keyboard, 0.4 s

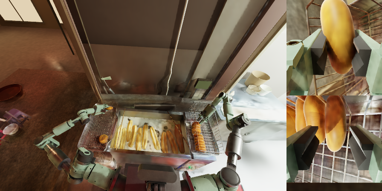R 605 1037 559, -40 84 -36, 0 40 92, 36. L -356 1002 683, 34 71 62, -34 70 -63, 22. Camera 1357, 2 75 66, 100 -2 0

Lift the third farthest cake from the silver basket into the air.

R> a6 f11 s3 x1 L> d1 f23 s1 x5
